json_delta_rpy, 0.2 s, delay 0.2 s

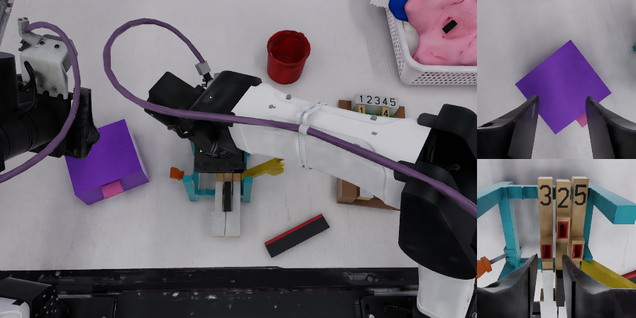R 253 29 84, 36 -2 -93, -3 -100 1, 25. L 279 254 169, 67 -17 -72, -25 -97 0, 50. Camera -3 6 699, 40 -1 -92, -1 -100 1

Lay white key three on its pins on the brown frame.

{"right": {"position": {"x": 0.1, "y": -0.3, "z": 0.0}, "grip": 0.30}}
